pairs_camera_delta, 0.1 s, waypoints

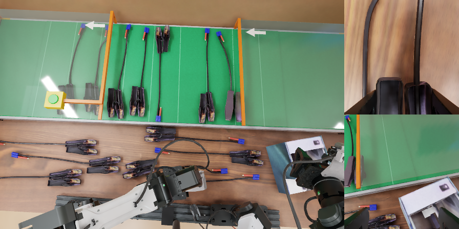R 364 107 575, 17 -56 81, 97 23 -4, 66. L 31 235 783, 27 17 95, 14 97 -22, 49. Camera 858, 2 -25 -97

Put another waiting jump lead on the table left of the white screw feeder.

R: position x=+0 y=+0 z=+1 rotation rx=-0.2 ry=+0.2 rz=+0.1 grip=-1 | L: position x=+0 y=+10 z=+12 rotation rx=-1.2 ry=+1.5 rz=+1.9 grip=-19
